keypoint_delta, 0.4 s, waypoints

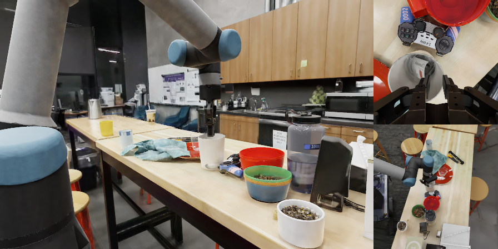R 77 146 777, -2 100 -9, -21 -10 -97, 22. Camera 291, -1 15 99, 100 5 0

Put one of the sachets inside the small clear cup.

R506532540496501475492492477
